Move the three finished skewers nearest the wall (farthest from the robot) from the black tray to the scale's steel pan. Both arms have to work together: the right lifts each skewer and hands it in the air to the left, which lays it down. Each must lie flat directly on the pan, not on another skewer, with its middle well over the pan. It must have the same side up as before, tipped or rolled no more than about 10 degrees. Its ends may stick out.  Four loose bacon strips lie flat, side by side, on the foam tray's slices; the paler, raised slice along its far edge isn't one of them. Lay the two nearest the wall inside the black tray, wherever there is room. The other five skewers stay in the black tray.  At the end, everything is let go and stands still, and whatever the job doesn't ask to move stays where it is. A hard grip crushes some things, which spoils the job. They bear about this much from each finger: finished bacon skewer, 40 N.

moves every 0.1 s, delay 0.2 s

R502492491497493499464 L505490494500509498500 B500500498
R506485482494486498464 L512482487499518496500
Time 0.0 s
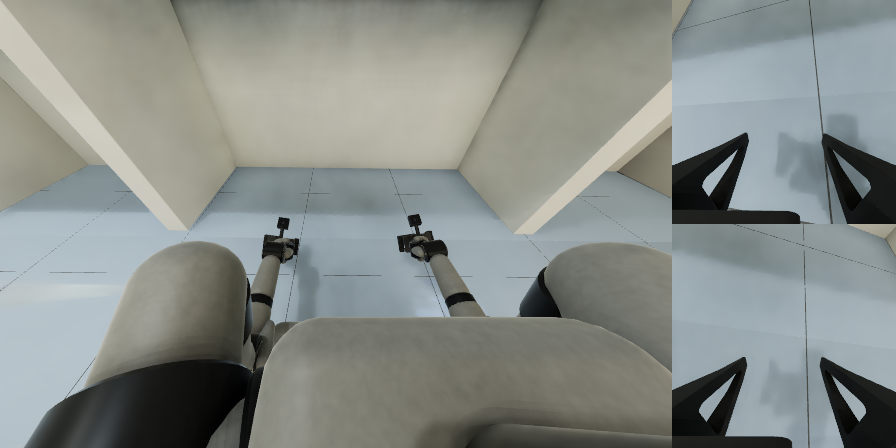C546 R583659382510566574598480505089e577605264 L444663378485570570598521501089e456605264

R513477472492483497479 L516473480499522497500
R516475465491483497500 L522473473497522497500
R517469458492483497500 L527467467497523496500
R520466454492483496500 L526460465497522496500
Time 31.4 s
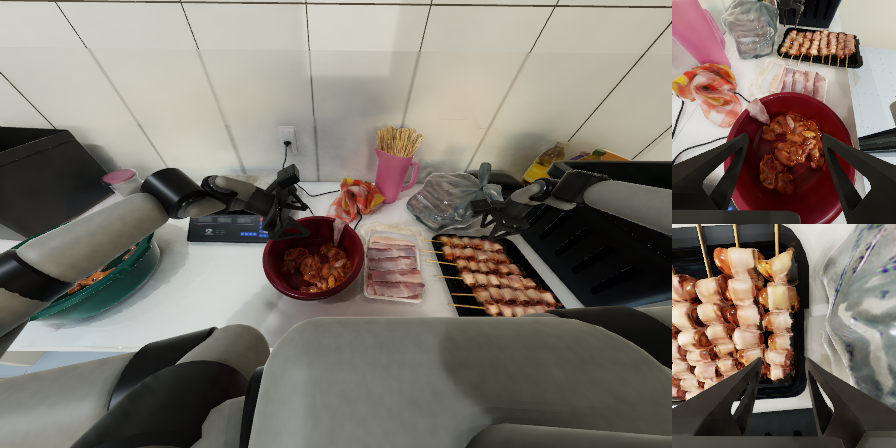C545 R623618354489599501512500599053e620539267 L481584336577562514517501402089e407552247

hold
hold
hold
hold
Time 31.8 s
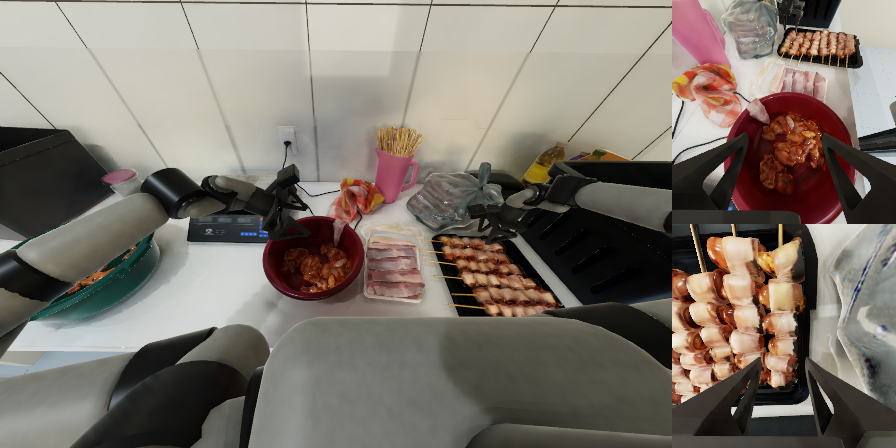C545 R623620354490599500511501599053e619537270 L481584336577562514517501402089e407552247

hold
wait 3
R500501499
R499505499
R499505498
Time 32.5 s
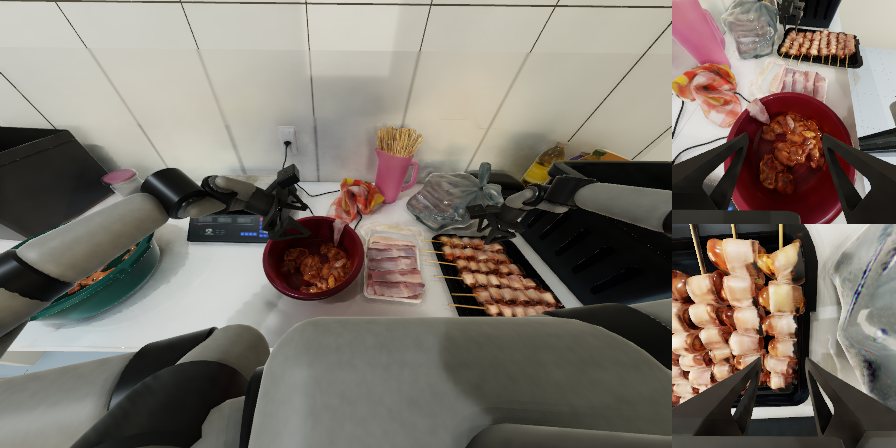C545 R622621354489599501511501599053e619537270 L481584336577562514517501402089e407552247

R499506498
R500506499e498491506
R499506498500501500500e497489506
R501504498
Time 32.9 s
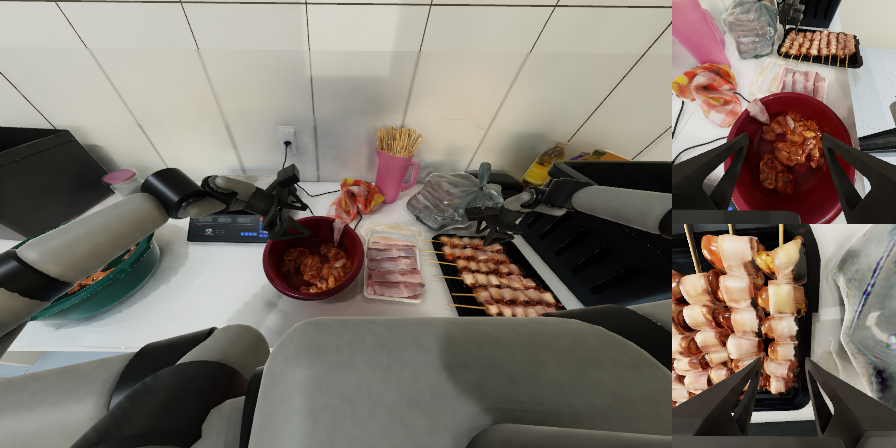C545 R622623354489599501511500599053e619537270 L481584336577562514517501402089e407552247

R499502502
R499503500
R499506499
R500507499e496494507
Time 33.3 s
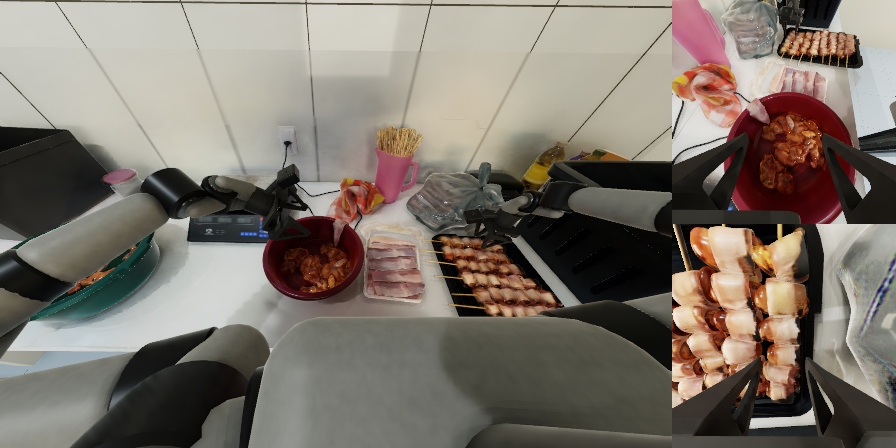C545 R622626354489599501512500599053e618536272 L481584336577562514517501402089e407552247

R500506499e496492508
R502505498
R502503501
R501504499
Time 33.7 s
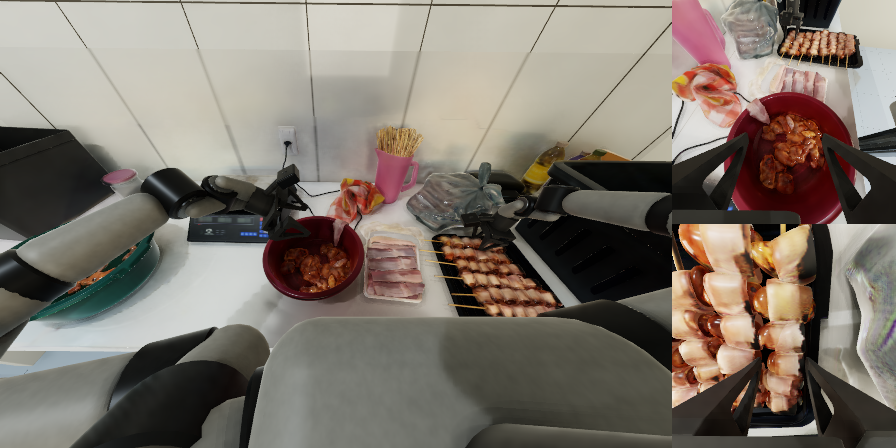C545 R622629354489599501512500599053e617535275 L481584336577562514517501402089e407552247

R500507497
R500507499e495495508
R500506499e495493509
R502503497
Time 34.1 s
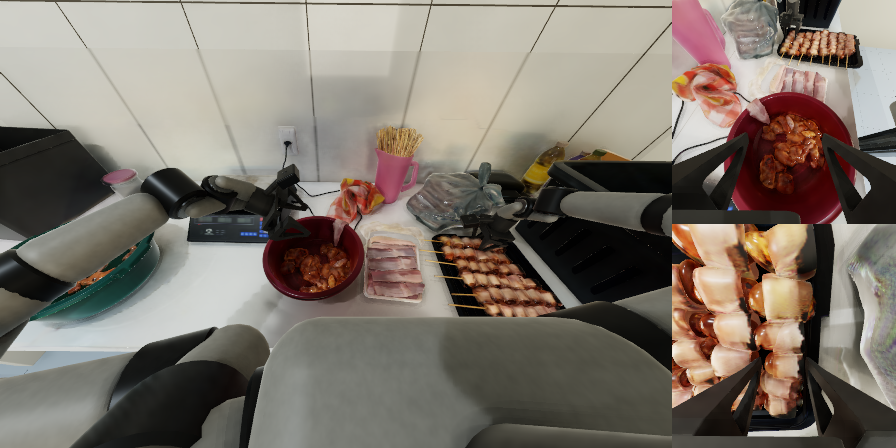C545 R622630354489599502512500599053e616535276 L481584336577562514517501402089e407552247

R502500499
R502500498
R502500498
R502500498
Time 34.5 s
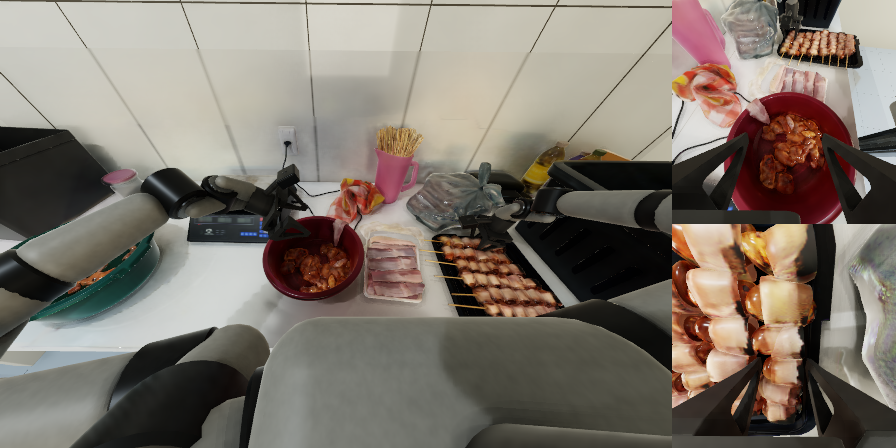C545 R621631354489599501512500599053e615534278 L481584336577562514517501402089e407552247

R502501498
R502501498
R502500499
R502500499500500499495
R502500499500500499495
R501500498499500500490
R499499499500500500490
R500498500500500500490
R500498500500500500490
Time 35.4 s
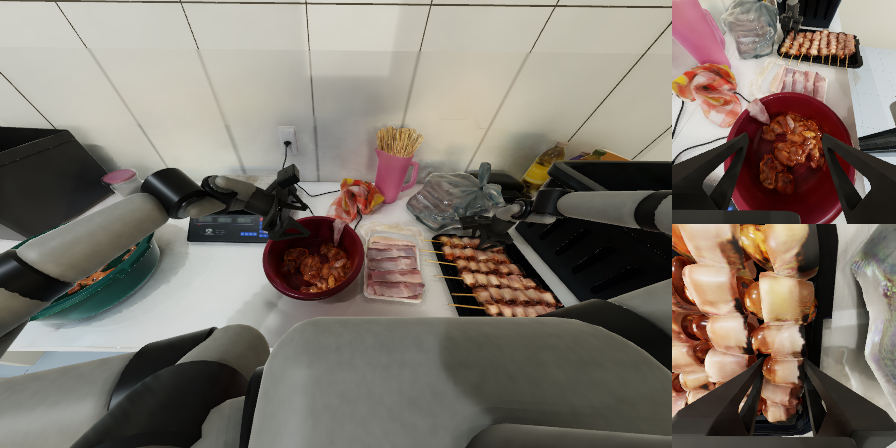C545 R622632354489599502512500599042e615534278 L481584336577562514517501402089e407552247

R499499500500500500490
R499499499500500500495
R500498500500500500495
R499489500500500500495 L504500504500501499500
